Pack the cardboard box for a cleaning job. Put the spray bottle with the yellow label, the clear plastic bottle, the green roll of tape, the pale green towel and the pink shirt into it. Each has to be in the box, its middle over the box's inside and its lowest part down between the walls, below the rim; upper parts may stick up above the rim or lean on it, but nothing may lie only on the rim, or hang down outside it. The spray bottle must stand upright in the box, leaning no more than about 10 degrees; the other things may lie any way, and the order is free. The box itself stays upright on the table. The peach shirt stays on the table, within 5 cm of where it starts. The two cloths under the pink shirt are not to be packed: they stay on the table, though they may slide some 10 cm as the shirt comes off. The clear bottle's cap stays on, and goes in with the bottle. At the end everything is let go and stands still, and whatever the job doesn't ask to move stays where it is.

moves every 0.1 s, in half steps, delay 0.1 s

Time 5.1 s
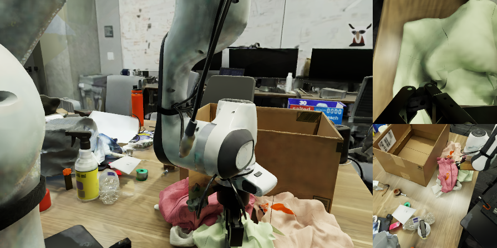C515 R527605380502600502502498600056e493442338

R492512483495502504460
R491514482495502504460
R490516480494502505460
R488516481494502505460
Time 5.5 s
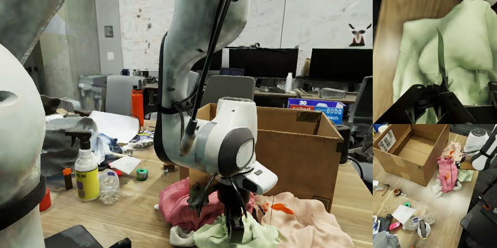C515 R527604381502600503502497600042e493442338

R488516481494502505460
R488516481494502505490
R488516481494502505490
R488516481494502505490
R488516481494502505490
R488490481494502505490
R488464481494502505490
R488432481494502505490
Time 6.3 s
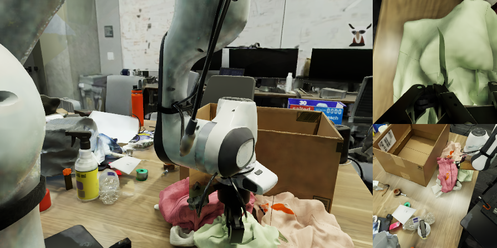C515 R527604380502600502503498600041e492441337

R488404484495502504490
R486376485497502502462
R482354483498502504471
R478328481498502504471
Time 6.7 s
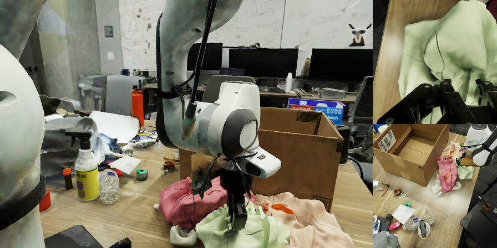C515 R529594381502600501503499600028e487435331

R474312479499500506471
R473312478
R469320476
R469354476
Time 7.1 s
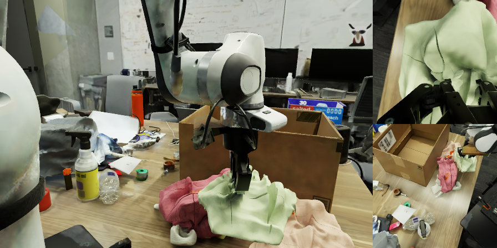C515 R530571381502600500504500600028e473425318

R468386477499496506490
R469432478499496506490
R470464483500496507490
R471486484500498507490
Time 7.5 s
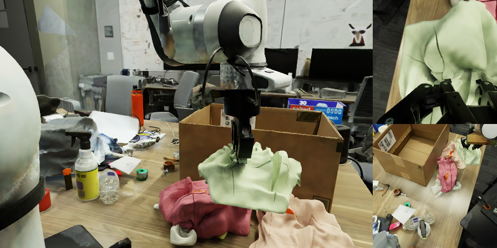C515 R529554380504600500504500600028e463421308

R472494486500498507490
R473494488500498507490
R476492491500498507490
R480490493502498506490
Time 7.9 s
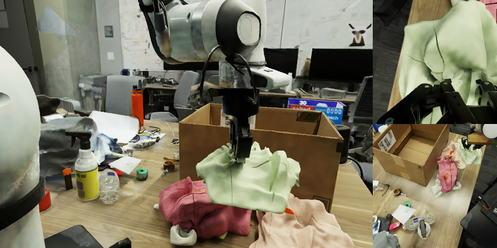C515 R528554379502600500504500600028e462421307

R487490492
R494492495
R498496497
hold
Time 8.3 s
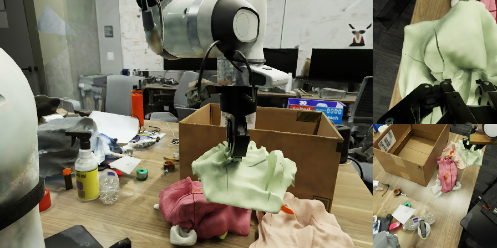C515 R526553378500600500503500600028e460421306

hold
R501504502
R501504502
R502504503
R502504503
R502504503
R502504503
R502504503
R505472506500502500490
R509440508502504499490
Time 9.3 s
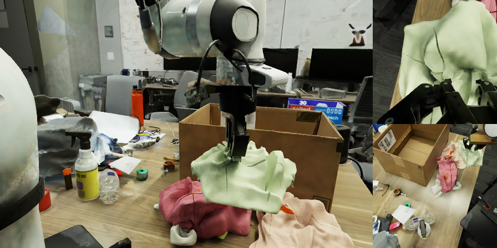C515 R526553378500600500503500600028e459421305

R512386513504510499490
R516342515508514497490
R525312526509516496490
R532302536511518494490
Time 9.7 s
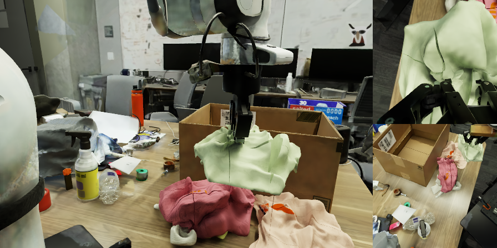C515 R528540381500600503506497600028e455420302

R548322564509520496490
R564348592508520497490
R582398623507520500490
R599440649506520501490
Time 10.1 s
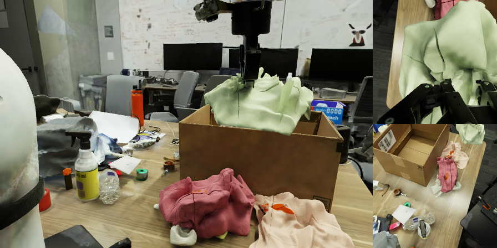C515 R534513389505599509513490599028e451420298

R612480666505522504490
R619502676505522504490
R624512679504522502490
R625512681506520501490
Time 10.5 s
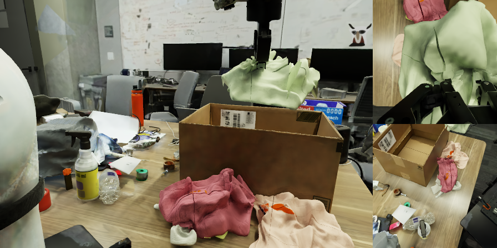C515 R546507410506599514521485597028e465422311

R628512681504520499490
R627512680503520498490
R621542669500520497490
R614572659499518496490
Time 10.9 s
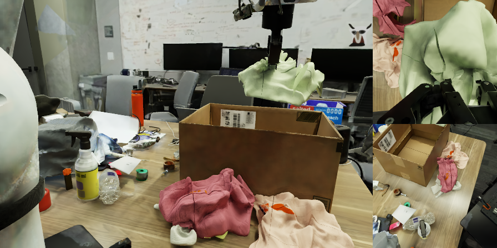C515 R562508435506598520529480593028e482432328

R595622624495514496490
R578660591489510496490
R558684554486508498490
R546690535486506495490
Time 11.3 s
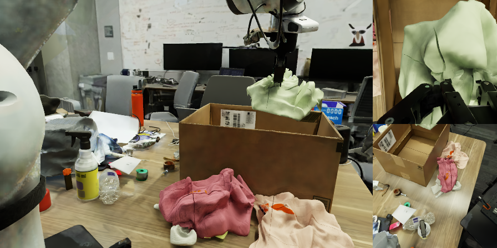C515 R572525451504598519534481592028e495447343

R538688524488506494490
R535684516488504491490
R532682513488504491490
R532682513488504491490
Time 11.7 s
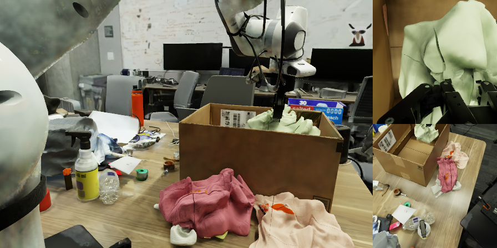C515 R574554452500599514535487593027e501461351

R532664513490502490490
R535646514492502489490
R535626514492502489490
R534612512492500489490
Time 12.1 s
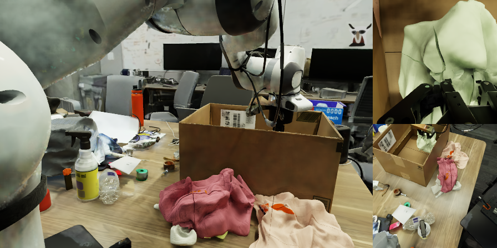C515 R575579452498599510536491593027e505475356

R534596512493500488490
R533588510493500488490
R530560510494500489540
R527536512496498488540
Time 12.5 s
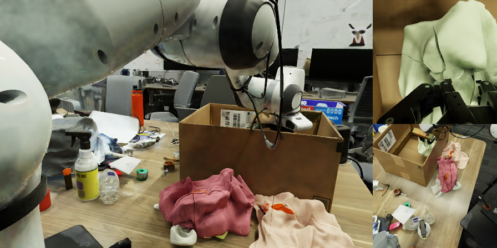C515 R577593452498600508537493593027e507486359

R523516510496498488540
R519506508494498489540
R514504505494498489531
R511506502493498490522
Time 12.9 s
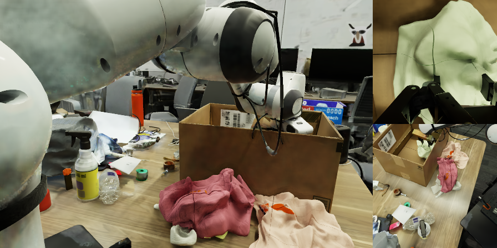C515 R579595453499600509537492592056e507490360

R506510498494498492514
R503508498494500495505
R502506496
R502502496
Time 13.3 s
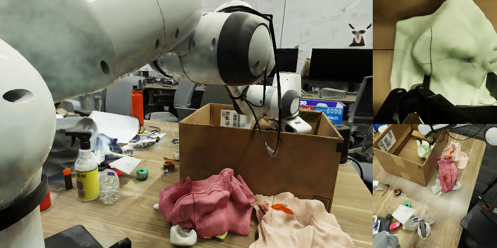C515 R580596453503600507535493593074e506492361

R502498496
R500496497
hold
hold
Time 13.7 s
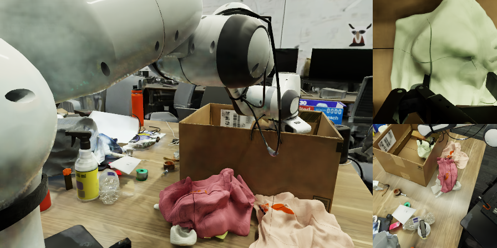C515 R581596453503600506536494593074e506492361

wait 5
R499468498
R499436498503500500500
R493382500
R483340498504500499500
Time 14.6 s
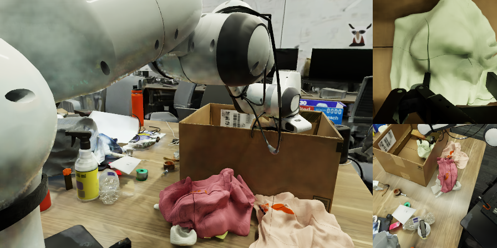C515 R581592454504600506536493593074e506490361

R455314496
R426308498504500502500
R388322501
R361340501502500503500
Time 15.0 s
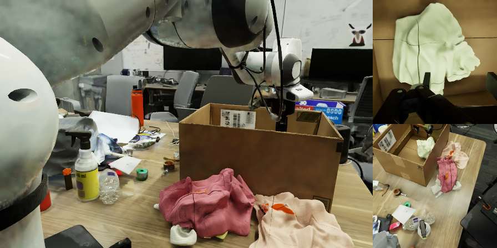C515 R580567457507599510536489593074e502475359

R340362503
R327378502502500503500
R316398498
R310414497
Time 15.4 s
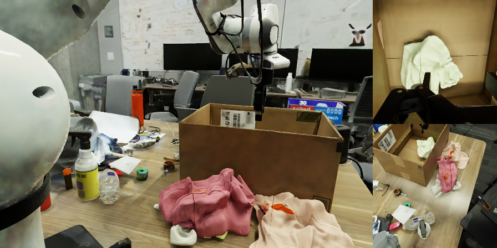C515 R560545463507599511536487592074e492457355

R305436493497500502500
R302452493495500504500
R301472491491500504505
R302484493490500503505
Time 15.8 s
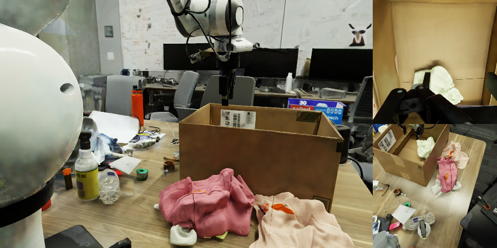C515 R532534467505599511536488593074e480446352

R305494493490500503505
R308498497490500503500
R310502497490502503500
R313502500490502503500
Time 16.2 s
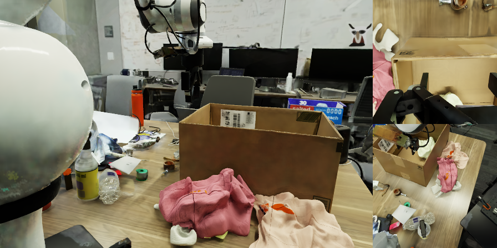C515 R502534469502600505537495593079e471441351

R324532502492500506500
R336560505496500508500
R376612505502500516500
R410652510508500524500
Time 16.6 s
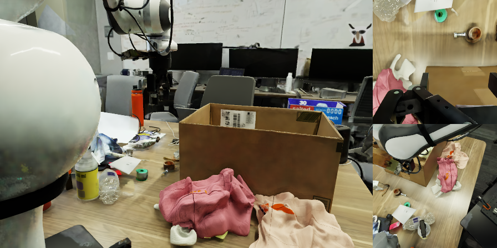C515 R475538470499600500537500593079e465442354

R444684515514502532500
R462696516516502535500
R472690516516500535500
R475678516518500534500
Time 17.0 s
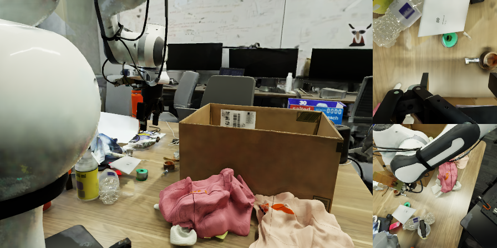C515 R466564470487599503538502593079e466448360

R476640518517500530500
R477608520516500525500
R483558518515500516500
R487520520513500510500
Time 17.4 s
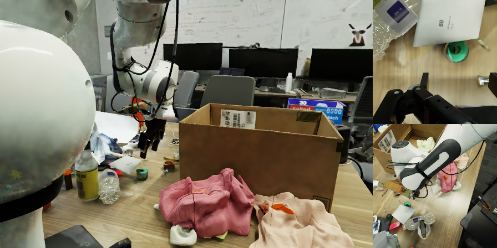C515 R463587470475597506537504593079e472459366

R490496520510500507500
R492488519509500506500
R492488516509500506500
R495492514509500506500
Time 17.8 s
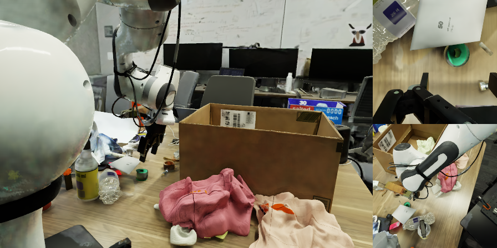C515 R463589471473596508537503593079e473461367

R497494510508500504500
R498498504
hold
R498502494
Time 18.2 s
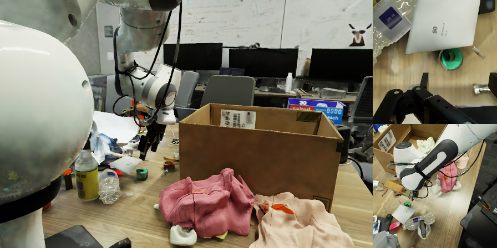C515 R462588473471595512537500593079e473461367

R498502494
R498502494
R499500496
hold
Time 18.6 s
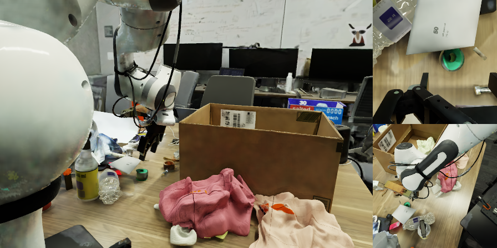C515 R462588473471595512537500593079e473461367

hold
R502496499
R502496499
R497518502
R492538506
R486562511
R479584516
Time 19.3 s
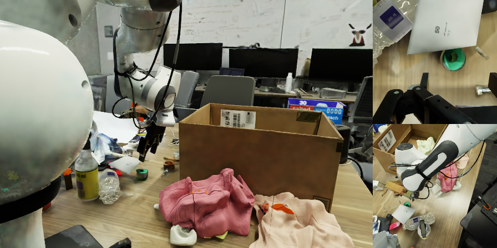C515 R462590472471595512537500593079e473461367

R473596520
R470602527
R472596533
R476590535
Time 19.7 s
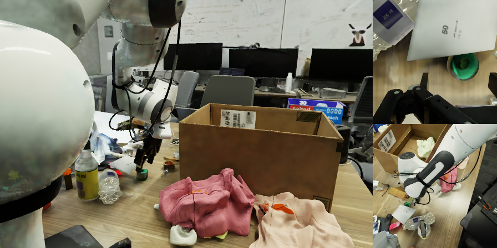C515 R458601472470595511538501593079e473467371

R487564532500500497492
R494540529500500497492
R498526521499498496482
R502514519499498496488
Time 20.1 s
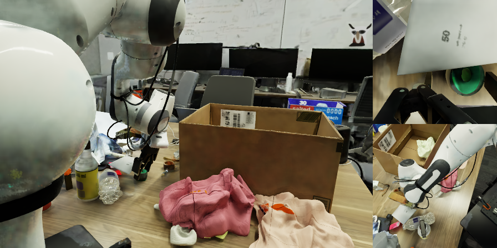C515 R455608474470595512538501593070e473474374

R503510518499498496460
R504512515499498496460
R504514512498498497460
R503516510498498497460
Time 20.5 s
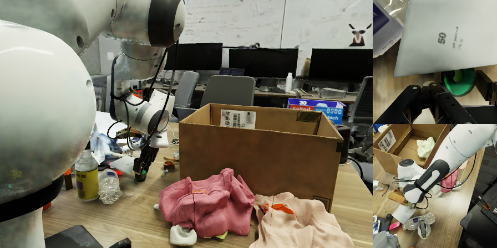C515 R455608475470595512538500593049e472474374

R502516509498498497460
R501516504496500498460
R501516502496500498460
R502516499
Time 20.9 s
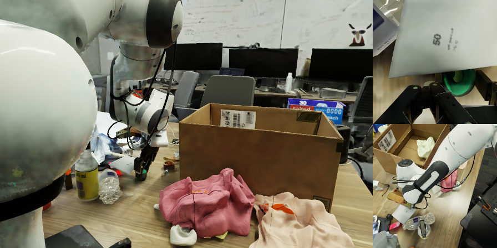C515 R455608476471595512537499593049e471475374

R502516499
R500516497
R502516496
R504500495496502495490
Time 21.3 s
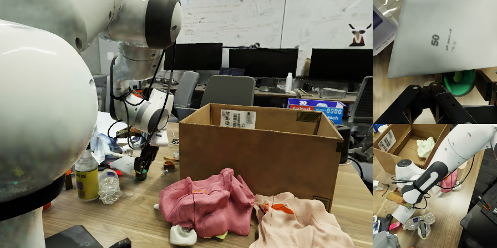C515 R455608476471595512536499593049e470475375

R507484492494502492490
R520480487493502488490
R534474479492502486490
R536452478493502488490
R533430478493502490490
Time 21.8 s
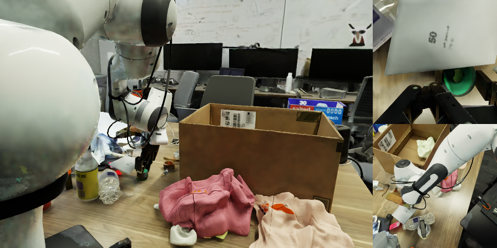C515 R457607477475596511536499593049e468474375

R523398478495502494490
R515376474495502496490
R510382470495502496490
R506394465495502496490
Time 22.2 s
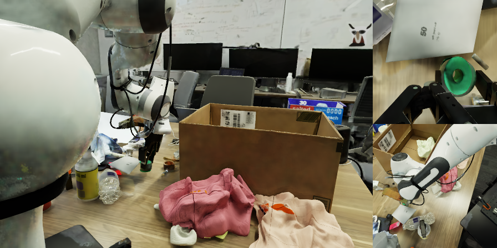C515 R461597478477597511536498593049e468469373

R507430462495502496490
R504458462495502496490
R504480462495502496490
R504488465493502498490
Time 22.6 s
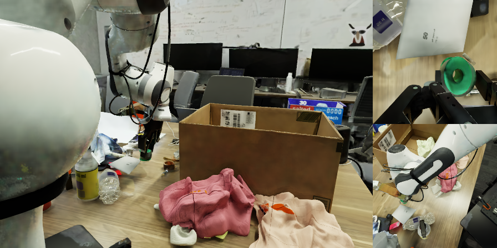C515 R461587478477597510536498593049e467462369

R504488469495502496490
R505486474495502496490
R505484476
R504486482
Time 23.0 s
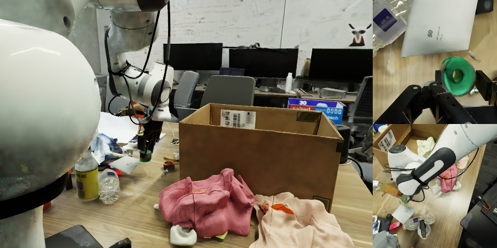C515 R461587475478597509537500593049e467461369

R503490488
R502496493
hold
R501506502
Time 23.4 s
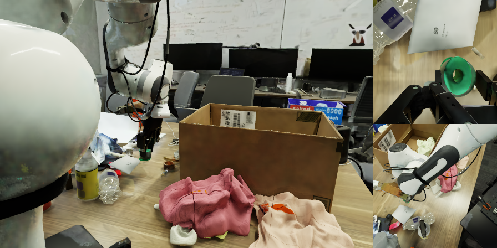C515 R461585473479597508537500593049e467459367

R501506504
R499504506
R498504507
R498504507
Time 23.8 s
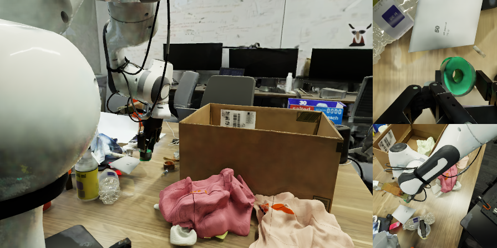C515 R462585473479598508537501593049e467458367

R498504507
R498504507
R498504507
R500474507500500497490
R500444507498500494490
R504392505496500488490
R504348499494500485490
R505314494492500479490
R507300490492500476490
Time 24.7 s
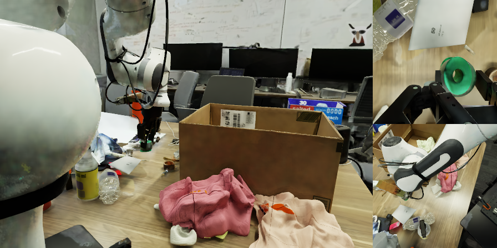C515 R462573474483598506536500593049e465454364

R518300487491502474490
R526308485491502474490
R568336487493502480490
R603364491496502485490
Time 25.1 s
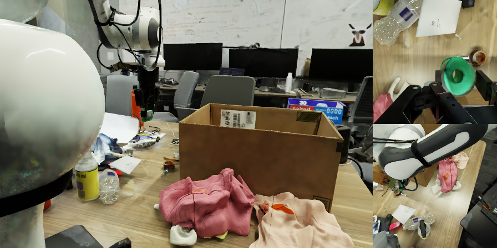C515 R465544473495600502536500593049e461444357

R642414493501502492490
R666454495505498496490
R678484497507496500490
R678496497508494501490
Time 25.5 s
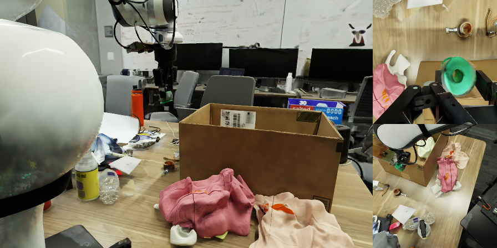C515 R486530472501600503538497592049e464442353

R672502506510494503490
R665504517514494505490
R656528525515496506490
R651552532515496506490
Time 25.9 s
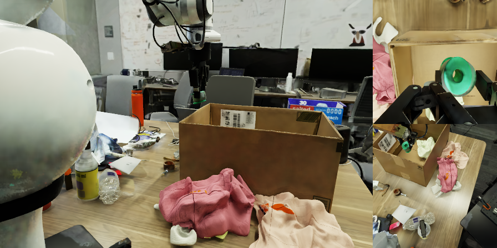C515 R515529468502600505538495592049e473444353

R620598537514494515490
R588636541511494522490
R548666547509494528490
R519680548508494531490
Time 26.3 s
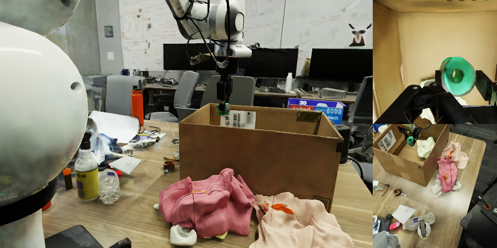C515 R534543468496600507538496592049e483453358

R500682553510494533490
R492680553512496533490
R491658552513496528490
R493640548512498523490
